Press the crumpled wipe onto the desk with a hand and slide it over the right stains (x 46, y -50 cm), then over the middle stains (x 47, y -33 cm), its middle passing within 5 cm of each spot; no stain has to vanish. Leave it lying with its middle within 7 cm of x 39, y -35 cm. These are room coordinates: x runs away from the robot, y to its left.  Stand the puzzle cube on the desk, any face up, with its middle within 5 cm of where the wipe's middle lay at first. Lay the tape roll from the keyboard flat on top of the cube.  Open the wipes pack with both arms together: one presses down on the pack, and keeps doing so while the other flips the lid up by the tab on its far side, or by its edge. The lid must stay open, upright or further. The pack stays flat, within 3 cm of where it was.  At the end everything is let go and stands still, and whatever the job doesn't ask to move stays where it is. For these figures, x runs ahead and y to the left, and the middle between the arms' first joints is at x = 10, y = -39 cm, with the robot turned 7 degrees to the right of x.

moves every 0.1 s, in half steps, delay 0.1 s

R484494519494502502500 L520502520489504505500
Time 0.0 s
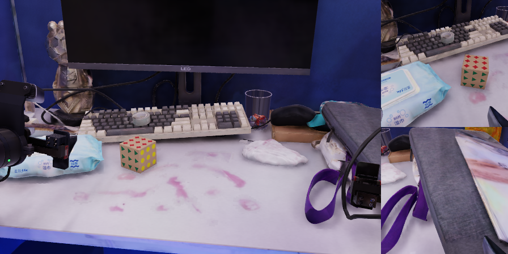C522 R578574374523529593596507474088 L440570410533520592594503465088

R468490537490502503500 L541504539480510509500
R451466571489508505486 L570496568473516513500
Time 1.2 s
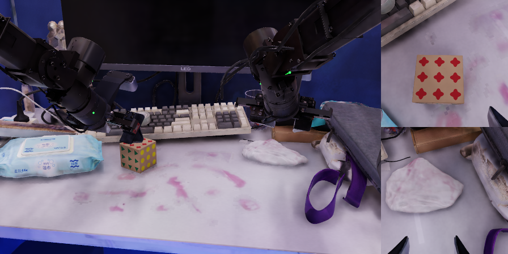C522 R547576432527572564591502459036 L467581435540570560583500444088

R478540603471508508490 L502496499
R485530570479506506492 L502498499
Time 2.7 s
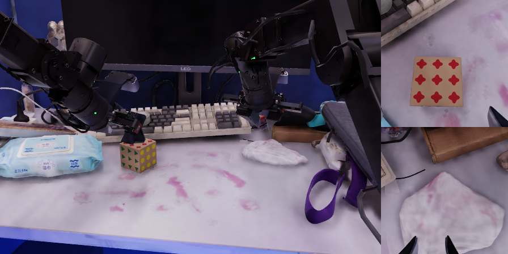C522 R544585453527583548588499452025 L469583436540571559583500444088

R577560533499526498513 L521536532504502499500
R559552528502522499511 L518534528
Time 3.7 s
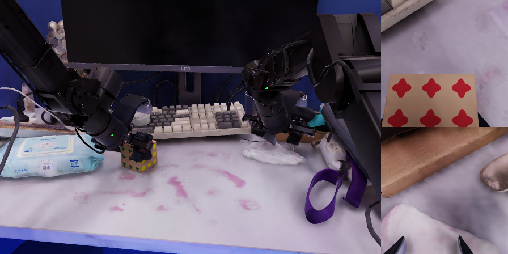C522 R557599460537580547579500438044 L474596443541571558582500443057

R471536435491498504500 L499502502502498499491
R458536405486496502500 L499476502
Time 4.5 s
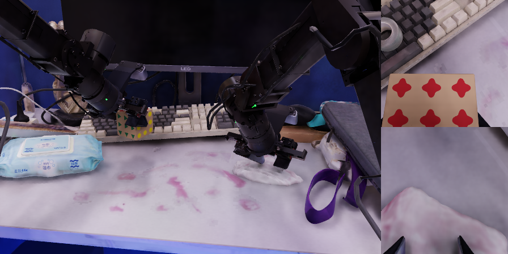C522 R545600434539579548578500438044 L470578452542569559582500442057

R438530390487498507500 L474486544497506503490
R425530412486490508500 L494496518496506501490
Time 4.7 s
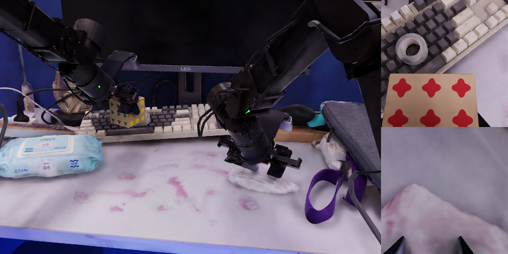C522 R540600425539578549578500438044 L466576459541570559581501442057

R410528433485482506500 L499496504
R397528461485474506500 L503496497
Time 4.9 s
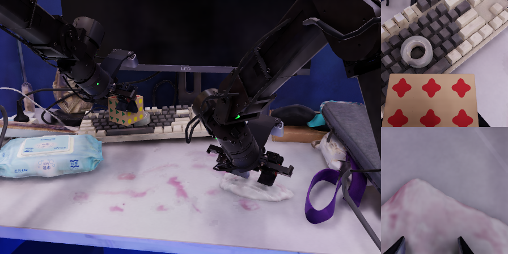C522 R533600419538578549580500440044 L465576460542570557581501441057

R388526482485470506500 L502496499
R389526496487468506500 L502494501
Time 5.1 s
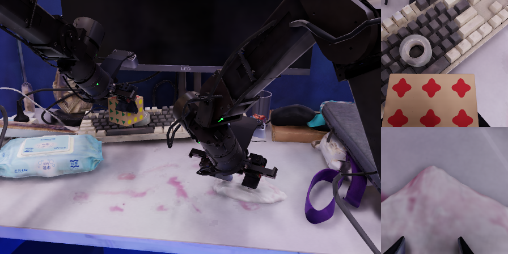C522 R524600418534579551584499445044 L465576460542571557580500441057

R386526499487466506500 L502494501
R386526499487466506500
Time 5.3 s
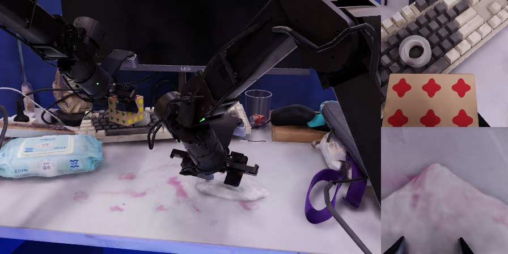C522 R515600420530579554588499452044 L465576460542571557580500440057

R386526499485466506500
R392526498487466506500
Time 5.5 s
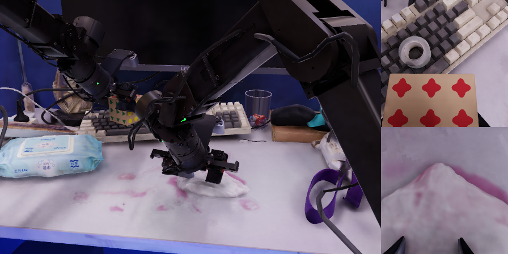C522 R505600422526579556592499460044 L465575460542570557580500440057

R398526496486466504500
R445526488486476504500
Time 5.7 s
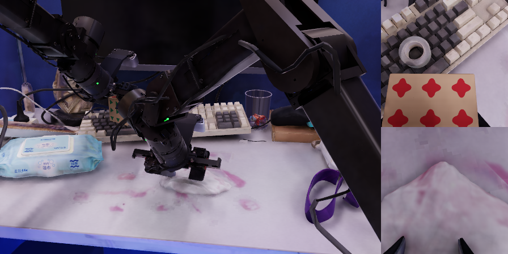C522 R496600424521579558595499468044 L465575460542570557580500440057

R490528478486486504500
R503526479486492504500
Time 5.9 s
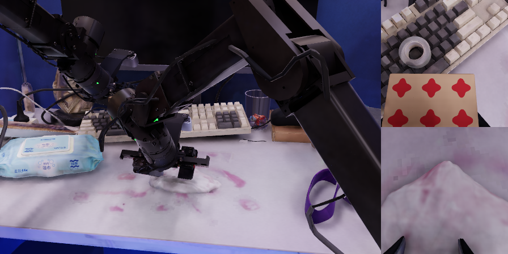C522 R492600424517579559596499473044 L465575460542570557580500440057

R503526479485494500500
R503526481487496499500
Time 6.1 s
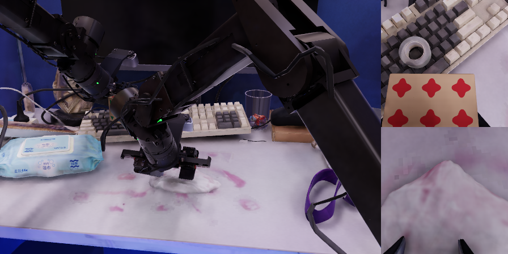C522 R492600424515579559597501474044 L465575460542570557580500440057

R503526481487496499500
R503526481487496499500
R503526481487496499500
R503524481487496499500
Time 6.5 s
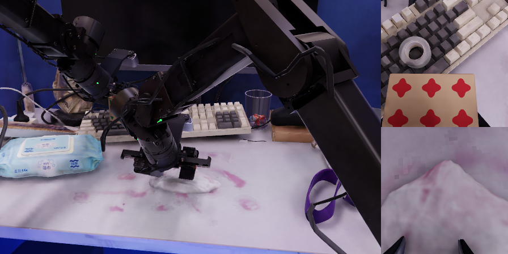C522 R492600424515579559597501474044 L465575460542570557580500440057

R501522481487496499500
R501524481487496499500
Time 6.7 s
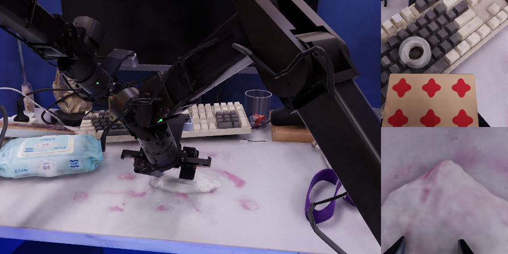C522 R492600424515580559597501475044 L465575460542570557580500440057

R501524481487496499500
R502522483489496499500
R502522483489498499500
R502522483490498501500
R502522483490498501500
R502522483489498499500
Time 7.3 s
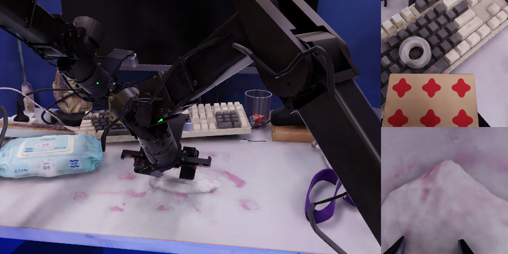C522 R492600424515580559597501475044 L465575460542570557580500440057

R502522483489498499500
R502522483489498499500
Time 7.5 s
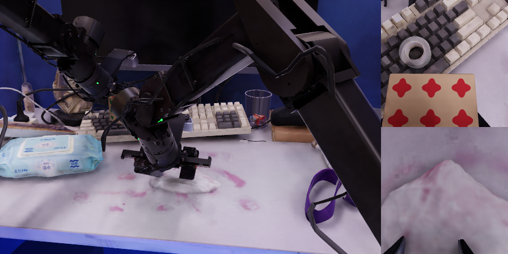C522 R492600424515580558597501475044 L465575460542570557580500440057

R502522483489498499500
R502520483489498499500
R497520472489498499500
R494522460491498498500
R484522430491498498500 L520500497
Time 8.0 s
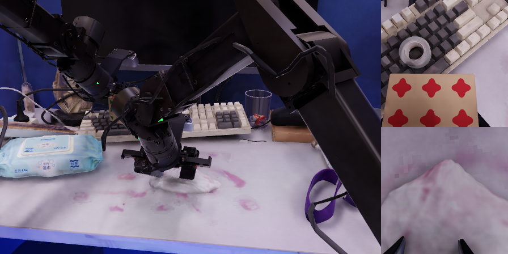C522 R492600424515580558597501475044 L465575460542570557580500440057

R473522406489496499500 L540500494500502500490
R467520397487496499500 L580502489500506500490
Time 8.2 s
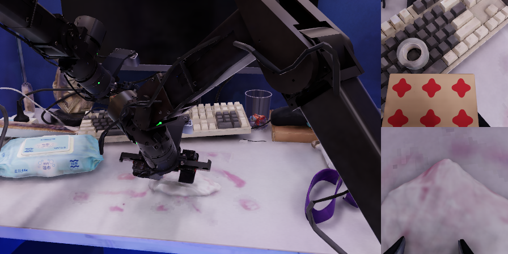C522 R492600419516579559596500474044 L468575460543570557579500439057

R465516400486496502500 L604508487500506500490
R475492430488490503500 L622510482500506500490
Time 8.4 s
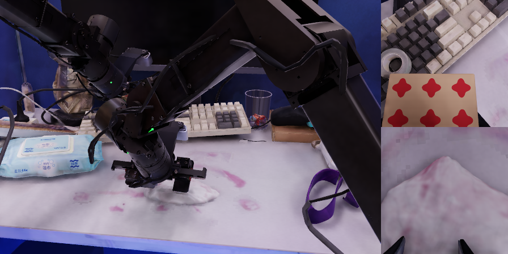C522 R489600411517579559596499473044 L476575458545570555577500436057

R483468461493484504500 L626506485500506500490
R501438479503468503500 L627506487500506500490
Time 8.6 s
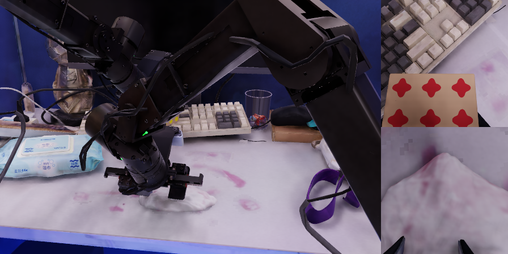C522 R488600405515582556597498477044 L489575456547570553575500433057

R514410492519456503500 L626508485500504500490
R538404494535450507500 L625512481499504502490
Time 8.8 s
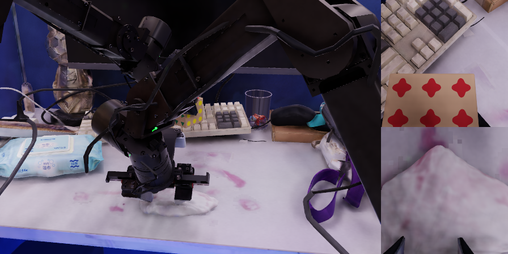C522 R490598399508585553599497488044 L502575455550569552572500431057

R555414490540450510500 L623510482499504502490
R568426482539450508500 L623510482499506502490
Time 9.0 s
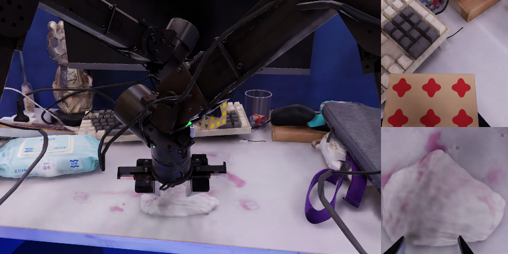C522 R496592395496582558600500506044 L516576453552569550570500428057

R568424482540450510500 L623512482499506502490
R566424483540452512500 L601528492499504502490
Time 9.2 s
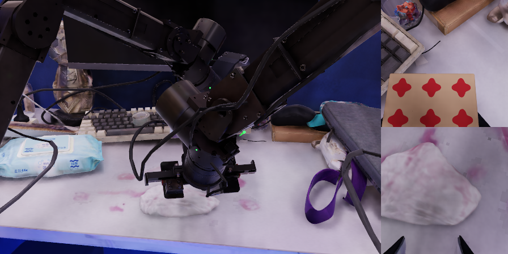C522 R504589390484578561597502523044 L529576451554569548567500426057

R563426481538454511500 L581544499499504502490
R545434492533464508500 L547562514499502504490
